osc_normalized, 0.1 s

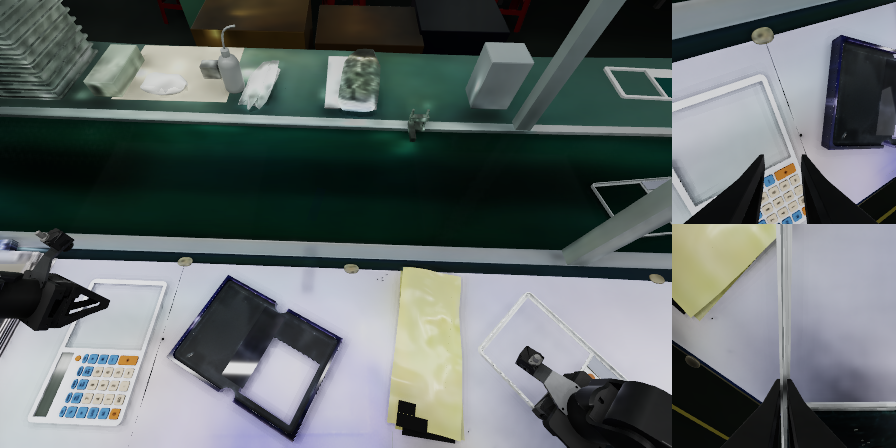R 200 -312 86, 2 8 -100, 65 -76 -5, 5. L 366 435 132, 21 -39 -90, -37 -88 30, 28. Base. Camera 220 23 651, 50 -1 -86, 0 -100 1

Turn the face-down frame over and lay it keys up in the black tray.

[0.018, 0.118, 0.069, 0.139, -0.033, 0.045, 1.00, 0.039, -0.138, 0.033, -0.091, -0.073, -0.067, 0.43, 0.000, 0.000, 0.000]
